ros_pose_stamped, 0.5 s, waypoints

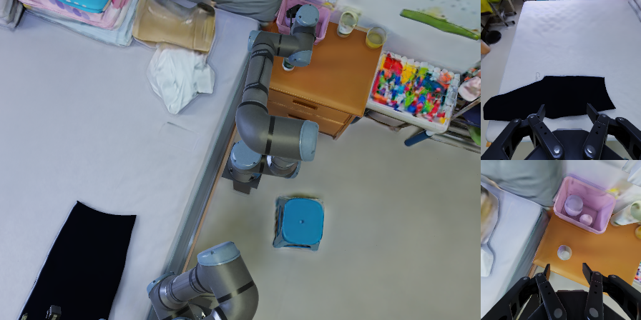R -36 -837 198, 7 -16 -99, -91 -42 0, 70. L 382 410 416, 48 0 -88, -1 -100 0, 88. Camera -100 10 1718, 7 -21 -98, -94 -33 0
right_pose: {position: {x: -0.0358, y: -0.8366, z: 0.1984}, orientation: {x: 0.840, y: -0.536, z: 0.072, w: 0.047}}
right_gripper: {position: 0.0699}
left_pose: {position: {x: 0.3815, y: 0.4096, z: 0.4158}, orientation: {x: 0.969, y: -0.004, z: 0.248, w: 0.002}}
left_gripper: {position: 0.0876}

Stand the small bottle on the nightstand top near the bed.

finished: true
